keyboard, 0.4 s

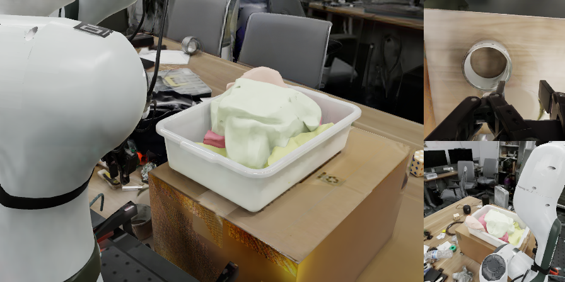R -225 583 846, 0 100 -1, -75 1 66, 40. Camera 727, 0 49 87, 100 0 0

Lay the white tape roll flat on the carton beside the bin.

> d4 f55
